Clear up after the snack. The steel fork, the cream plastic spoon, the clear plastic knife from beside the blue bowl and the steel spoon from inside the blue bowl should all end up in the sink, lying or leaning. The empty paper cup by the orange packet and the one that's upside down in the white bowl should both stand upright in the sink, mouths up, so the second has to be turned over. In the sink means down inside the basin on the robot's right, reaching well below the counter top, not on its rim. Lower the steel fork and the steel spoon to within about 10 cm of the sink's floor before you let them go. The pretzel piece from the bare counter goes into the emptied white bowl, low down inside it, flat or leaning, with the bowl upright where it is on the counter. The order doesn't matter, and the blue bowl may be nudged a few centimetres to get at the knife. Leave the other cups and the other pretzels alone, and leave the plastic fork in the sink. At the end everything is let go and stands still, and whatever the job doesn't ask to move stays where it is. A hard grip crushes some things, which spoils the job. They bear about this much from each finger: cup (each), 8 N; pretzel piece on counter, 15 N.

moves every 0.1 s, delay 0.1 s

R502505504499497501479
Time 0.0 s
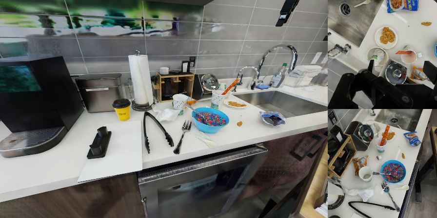C529 R625484398508597523430522432088e679423278

R504511509499494502479
R511526522498486504481
R516539533496478507492
R521554545494470509500
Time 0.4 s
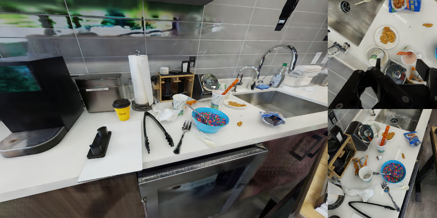C529 R628489402505597522437520425067e679422282

R524564552493465511500
R524569557493462512500
R523570560494461512500
R518568560496465514500
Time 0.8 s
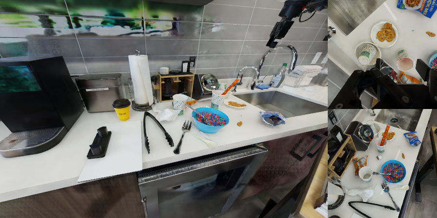C529 R636506414489598513461508408068e679421293

R514563562499469516500
R508559563502476519500
R505557563504482522500
R499555560507490525500
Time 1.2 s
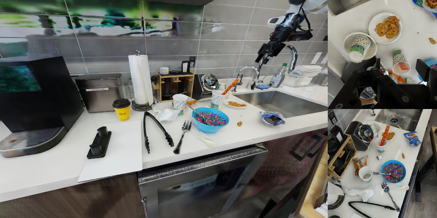C529 R640525427465594504488500401068e670421313

R495555556507496529500
R491553551507502533500
R489551548507506536500
R488549546508509538500
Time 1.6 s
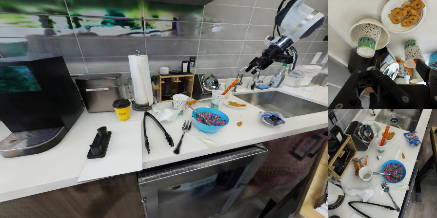C529 R638541440438578508489501401068e657428335

R486547545508510538500
R487541541507509534500
R488535537506508530500
R491524530506505522500
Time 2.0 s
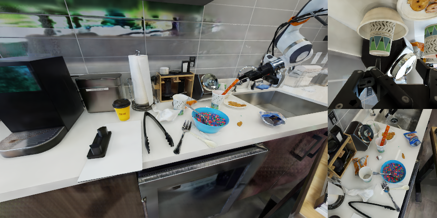C529 R634556449415549520477500403068e655442354

R492514524505503517500
R495504518504501510500
R497496514504501506500
R498493511504500503500
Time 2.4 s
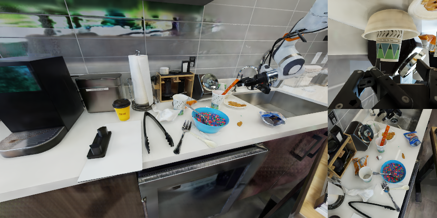C529 R632563454410536525473497404068e657452363

R498491509504500503500
R499492507503500503500
R499493506503500503500
R500496504502500502500
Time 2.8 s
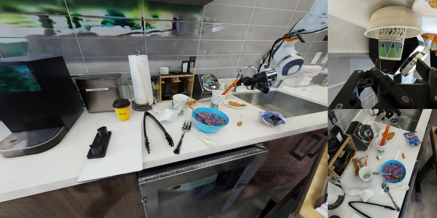C529 R632562456409534525473498404068e658452364

R501498503
hold
hold
hold
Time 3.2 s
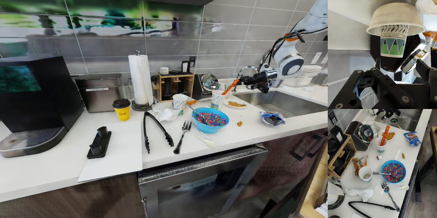C529 R632561457409532526473500404068e658453364

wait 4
R494500501
R489500503
R475500508
R464501512
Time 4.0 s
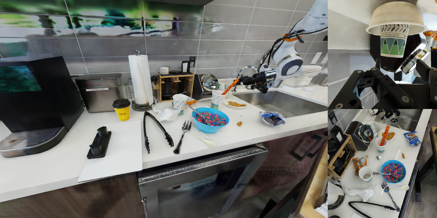C529 R630561457408531526473500404068e658453364

R467503511
R463505513499501497500
R462506514498501497500
R468505513498502497500
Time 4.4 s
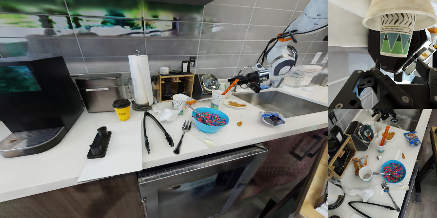C529 R620560460408529525474501403068e655454365

R473514511497502497500
R480521509497502497500
R487522507497502498500
R493524506497502498500
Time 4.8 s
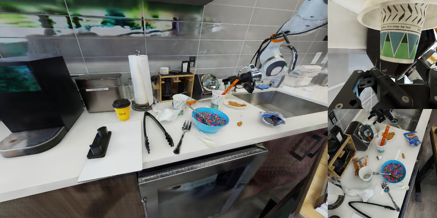C529 R611562462408530525474501403068e652455365

R496523505498501497500
R498521504498501497500
R499516504499501497500
R499513504499501497500
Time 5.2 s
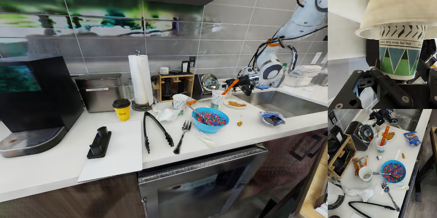C529 R610568462408530525474500404068e651459367

R500512503
R500513503
R500513503
R500513503
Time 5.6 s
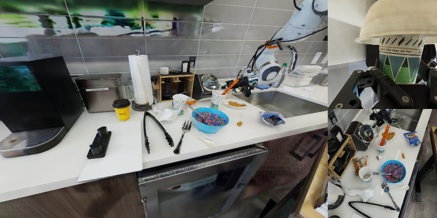C529 R609570462408531525474499403068e651461368

R501512502
R501511502
R502511501
R502510501
R502510501
R502510501
R502510501
R502510501
R502510501
R503505501
R503500501
R505485500
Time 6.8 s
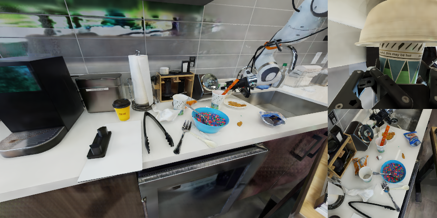C529 R609571463408530525474499404068e651462369

R506470499
R508451498
R509434494
R521429484485506505500
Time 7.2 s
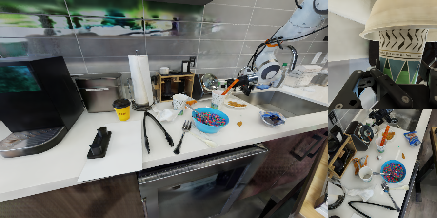C529 R610566465409531526473502404068e651459367

R533431474471511512500
R545438463457517519500
R552443456449519524500
R553447452445521527500
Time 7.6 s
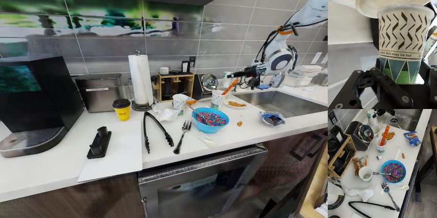C529 R619550464409528529463474411068e656448360

R552448451443521529500
R548455451442520530500
R545462452442519531500
R543475455441517531500
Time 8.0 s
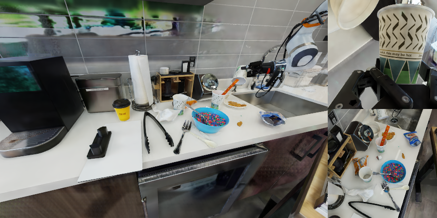C529 R636539455410522537461424448068e664440353

R541485458441516532500
R540499461441514533500
R539509464441513534500
R538522467441511535500
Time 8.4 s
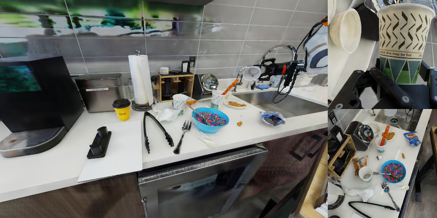C529 R650538447411517543483402505068e670437350

R538533471441511536500
R538541474441510537500
R538545476441509537500
R538547481442508536500
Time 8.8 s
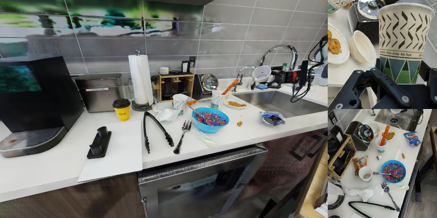C529 R663549439413513547519420557068e676443355

R538548485443506535500
R535553493446500529500
R531559499449493523500
R526568509455483516500
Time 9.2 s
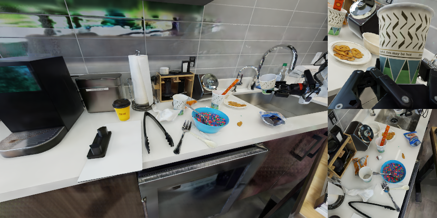C529 R675565435414512549543469585068e684456364

R523575517459475510500
R512576523469476506500
R504576525477480503500
R489568526488491501500
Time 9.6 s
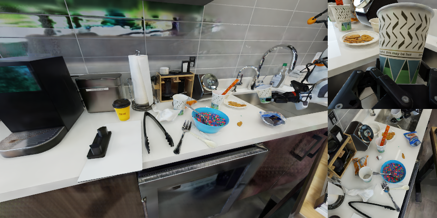C529 R682586440406519530531504595068e691477372

R478559525497500499500
R473550526503508497500
R470543527507512496500
R475534520505509494500
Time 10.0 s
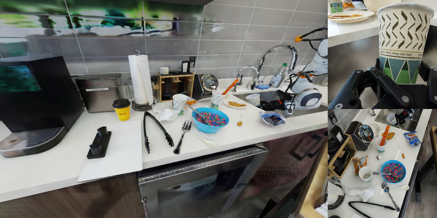C529 R675606448407520530532505595068e691494376

R480529513501505494500
R485524507498502493500
R488522506497501493500
R489522507496500493500
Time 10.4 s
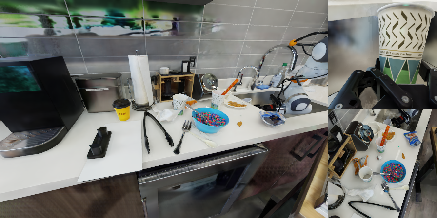C529 R669616452410524537538499593068e688499377

R487524506496499493500
R488524505496499494500
R489523503496499495500
R493517502497499497500
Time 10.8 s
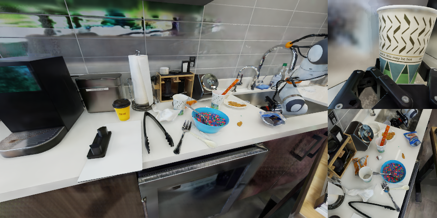C529 R666623454412530537538498592068e686501378

R496512501497499498500
R498506502
R499503502
R499500502498500499521
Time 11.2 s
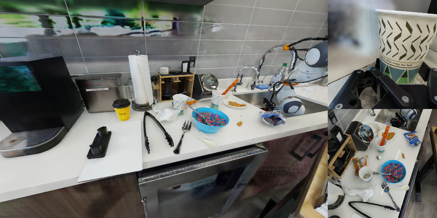C529 R665627454412532536538498593068e685504378

R499499502498500500521
R499499501498500500519
R499499501497500500509
hold
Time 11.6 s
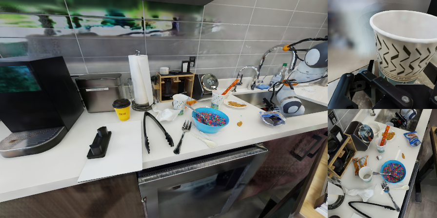C529 R665627454412532536538498593089e685504378

hold
hold
hold
hold
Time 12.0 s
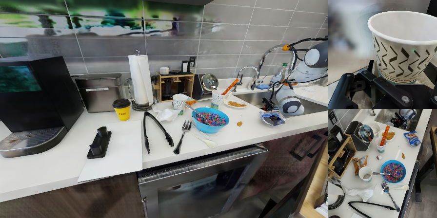C529 R665627454412532536538500593089e685504378

R502499499
R502499499
hold
hold
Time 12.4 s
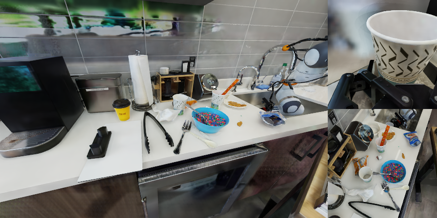C529 R665627454412533536538501593089e684504378

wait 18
R504498497500500498500
R509497495499500497500
R522495490498500493500
R533493486497500489500
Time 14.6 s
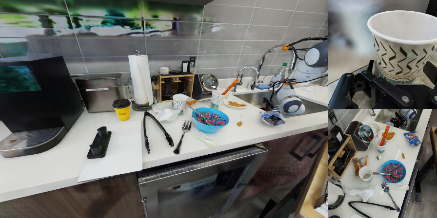C529 R666627453413534535538501593089e684503378

R546485476496502484500
R554476468497504480500
R546455468501501477500
R533436470506497476500
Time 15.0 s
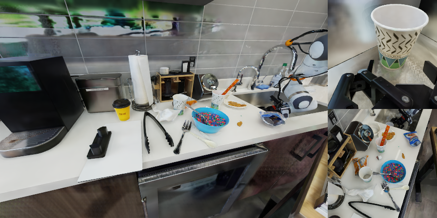C529 R681623447419547535539499592089e684492377

R515417479510490476500
R501406485513485476500
R493402489515481477500
R490403490516480477500
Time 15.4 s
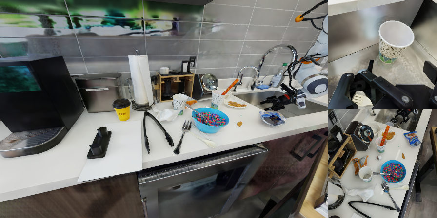C529 R688597443428562531526482595089e677465370

R484412486516476478500
R479420483516473479500
R467432477516468481500
R459441474517464483500
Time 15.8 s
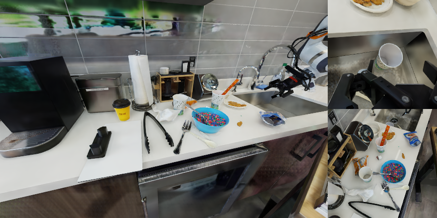C529 R683574439433571524501469595089e669446359

R450451470516459484500
R445458468516456484500
R442461468516454484500
R441462469516453485500
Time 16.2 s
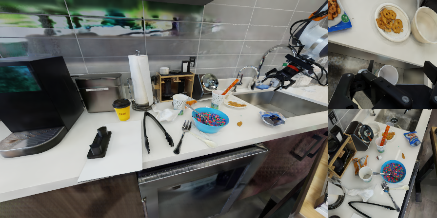C529 R668560429437578506458461582089e664433344

R441465468516456485500
R441468468515460485500
R441479464513470484460
R441487460512479484460
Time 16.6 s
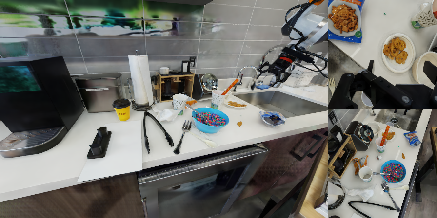C529 R649551417451586488423463551088e663425329

R442500454509494482460
R442509449508505481468
R442517445507514481478
R442522443507519481488
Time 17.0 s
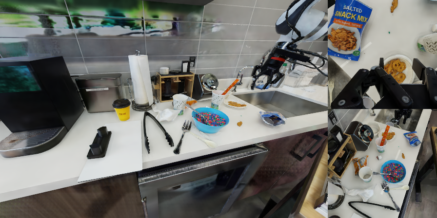C529 R631554402469594488413477543052e664421315

R443523444506522481500
R444524446506523481500
R449520456506521484500
R454517464506519487500
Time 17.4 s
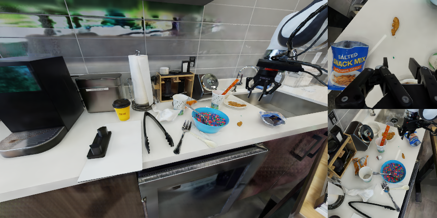C529 R615562381489599494419495559044e662420307

R464512479505514491500
R472509490504510494500
R480505502503506498500
R485503509502504500500
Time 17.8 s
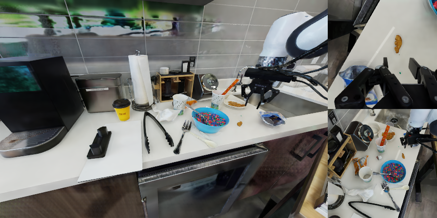C529 R607566370500600498428502569044e659420306

R487501512
R488500513
R487499513
R487499513
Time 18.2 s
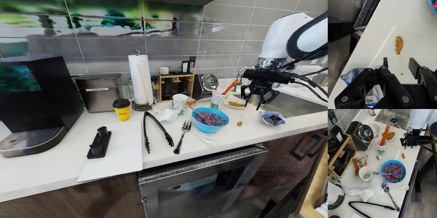C529 R607567369501600498430502571044e658420306

R489500512
R492500509
R496501506
R499501503
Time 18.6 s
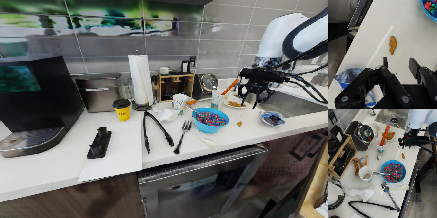C529 R604567372500600500430500571044e657420308

hold
hold
R501499499
R501498499
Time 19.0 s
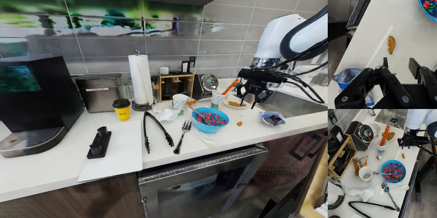C529 R603567373500600500430500571044e656420309

R501498499
R501498499
R501498499
R501498499
R501498499
R501498499
R501498499
R501499499
R501499498
R502500498
R502500498
R501500498
hold
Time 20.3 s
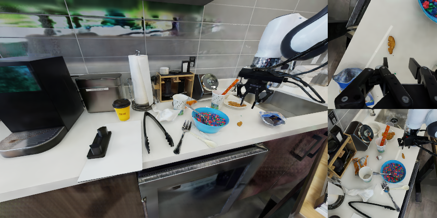C529 R603567373500600500430500571044e656420309

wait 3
R499509499
R498517499
R496538499
R494557499500499500500
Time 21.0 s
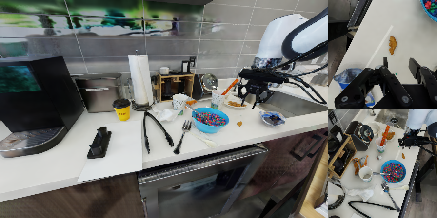C529 R604568372500600500430500571044e655421310

R494565500
R495566501
R495553503
R495540506
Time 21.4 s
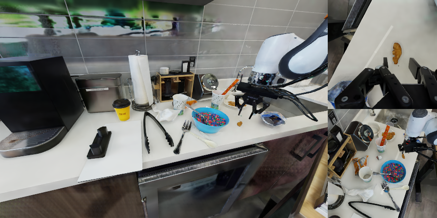C529 R603582370500600501429500570044e648424320

R495525509
R496515510
R496510509
R497507508
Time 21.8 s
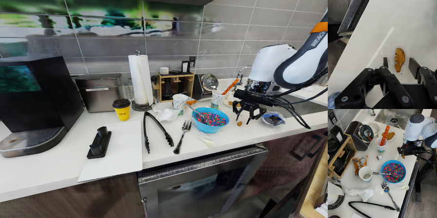C529 R603588370500600499429500570044e643428327

R498507507
R498507506
R498507505
R498506503
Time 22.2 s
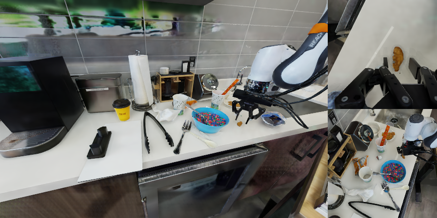C529 R603589371500600500429500571044e642428328

R498504501
R499502500
hold
hold
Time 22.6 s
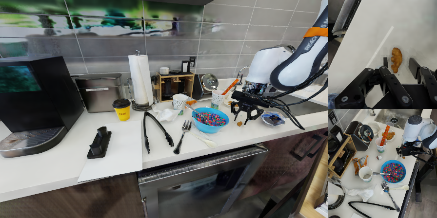C529 R602591372500600500429500571044e641429329

R501498500
R501498500
R501498500
R500498500
R500498500
R500498500
R500498500
R500498500
R500498500
R500498500
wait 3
R502500498
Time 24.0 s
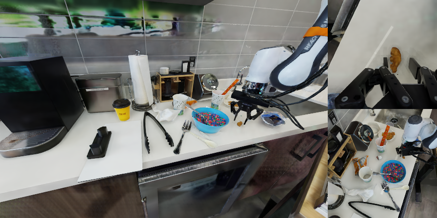C529 R602590372500600500429500571044e641429329

R502500498
R502501498
R502502498
R502503498
R502504499
R501505499
R501506500
R501507500
R500509500
R500510501
R500511501
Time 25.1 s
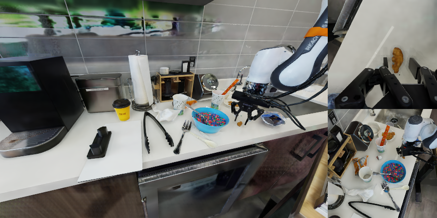C529 R603591372500600500429500570044e641429329

R499511501
R499512501
R498512501
R498512501
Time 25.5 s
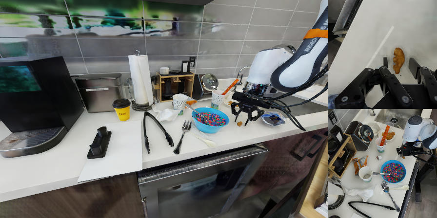C529 R603592371500600500429500570044e640430330

R498512502
R497512502
R497512502
R497512502
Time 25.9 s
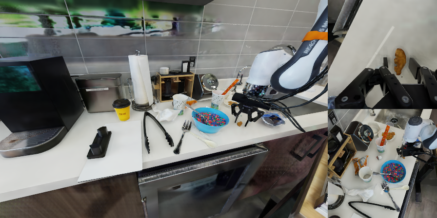C529 R603593371500600500429500570044e640430331

R497513503
R497514502
R497515502
R500500500
